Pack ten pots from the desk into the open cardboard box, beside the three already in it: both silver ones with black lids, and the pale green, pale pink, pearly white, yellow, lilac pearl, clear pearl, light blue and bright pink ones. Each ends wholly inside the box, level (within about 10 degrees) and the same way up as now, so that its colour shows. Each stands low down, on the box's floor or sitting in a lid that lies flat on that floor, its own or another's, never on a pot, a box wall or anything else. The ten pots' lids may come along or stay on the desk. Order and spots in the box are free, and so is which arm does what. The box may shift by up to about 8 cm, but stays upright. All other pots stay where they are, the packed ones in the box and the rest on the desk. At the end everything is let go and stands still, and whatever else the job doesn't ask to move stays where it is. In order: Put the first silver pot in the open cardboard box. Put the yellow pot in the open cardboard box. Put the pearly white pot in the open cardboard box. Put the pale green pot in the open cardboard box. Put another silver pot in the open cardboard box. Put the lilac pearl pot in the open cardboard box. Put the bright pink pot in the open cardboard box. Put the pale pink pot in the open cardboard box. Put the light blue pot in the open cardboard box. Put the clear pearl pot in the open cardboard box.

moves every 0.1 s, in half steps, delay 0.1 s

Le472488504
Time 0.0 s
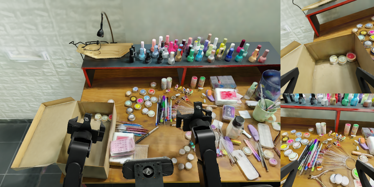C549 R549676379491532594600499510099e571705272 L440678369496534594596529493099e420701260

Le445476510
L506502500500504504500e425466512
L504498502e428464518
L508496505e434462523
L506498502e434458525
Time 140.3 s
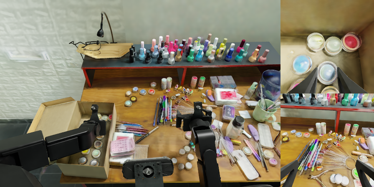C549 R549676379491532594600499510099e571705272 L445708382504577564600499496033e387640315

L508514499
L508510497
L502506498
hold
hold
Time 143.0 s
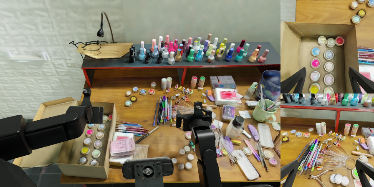C549 R549676379491532594600499510099e571705272 L443674372502584554600499497074e382617313

L490454445494504502500
L493484463494502502500
L498492480
L497498488
L497498488
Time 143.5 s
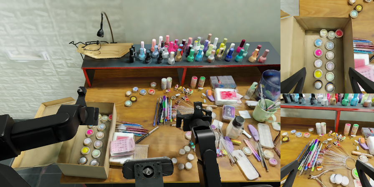C549 R549676379491532594600499510099e571705272 L442666364502586551600500495074e379610309

L497498488
L497498488
L497498492
L496498496
hold
hold
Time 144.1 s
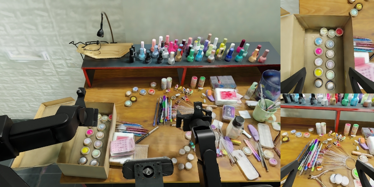C549 R549676379491532594600499510099e571705272 L442666363503586550600500495074e378610308

hold
hold
hold
hold
hold
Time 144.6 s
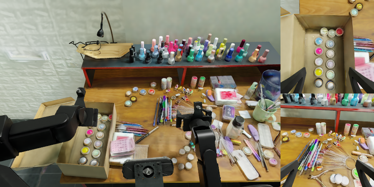C549 R549676379491532594600499510099e571705272 L441666363503587550600500495074e378609308

hold
hold
hold
hold
hold
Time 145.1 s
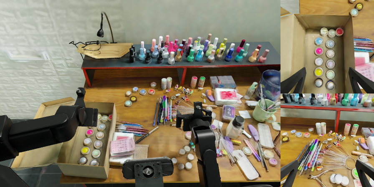C549 R549676379491532594600499510099e571705272 L441666363503587550600500495074e378609308

done
